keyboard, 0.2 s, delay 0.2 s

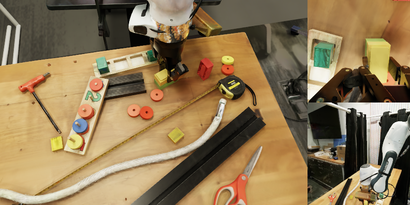R 38 560 377, 1 100 -2, 54 -2 -84, 32. Camera 601, 0 89 46, 100 0 0

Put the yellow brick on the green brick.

> d1 f6 x32
